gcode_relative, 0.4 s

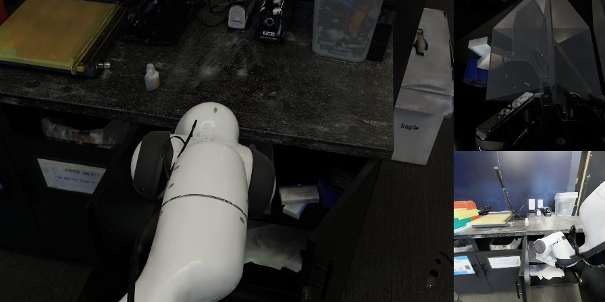R 767 151 158, 67 -40 -63, 52 86 0, 16. Camera -192 -103 1228, 68 18 -71, 26 -97 0

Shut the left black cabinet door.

G91 G1 X-41.8 Y-7.4 Z21.5 A-1.0 B1.1 C2.0 S15.8
